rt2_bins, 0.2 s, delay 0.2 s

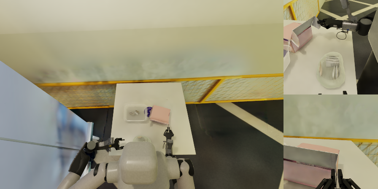R 295 -247 117, 99 -13 0, -13 -99 6, 5. L 182 158 144, 12 -82 -56, -99 -15 0, 45. Camera 39 -3 1227, 49 -1 -87, -5 -100 -1

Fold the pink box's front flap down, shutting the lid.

0 127 129 133 128 128 127 95 128 128 128 128 128 128 93
